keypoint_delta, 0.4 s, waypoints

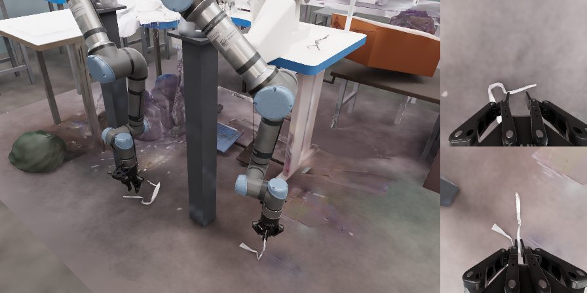R 210 1119 991, -6 99 10, 99 7 -10, 9. L -422 1148 1322, 1 100 2, -93 1 36, 40. Camera 1213, 1 55 83, 100 -2 0

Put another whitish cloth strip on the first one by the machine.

R553359499467487521448494519 L337491508513500514485501484
